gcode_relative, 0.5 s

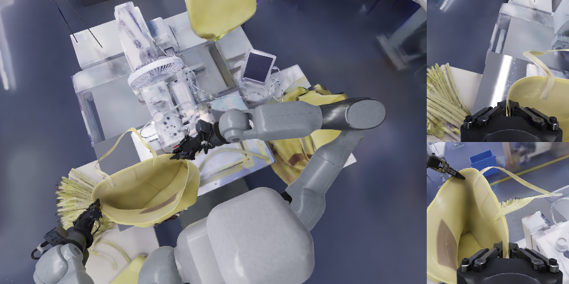R 343 87 715, 10 76 -64, 92 -31 -23, 11. L 297 392 717, 60 -8 -80, 16 -96 22, 8. Camera 120 9 1594, 24 -10 -97, -39 -92 0

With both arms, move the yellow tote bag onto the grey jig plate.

T1 G91 G1 X-1.1 Y-42.8 Z-4.1 A0.0 B-0.1 C0.0 S4.5
T2 G91 G1 X-1.2 Y-42.5 Z-3.9 A0.0 B0.0 C0.0 S0.0
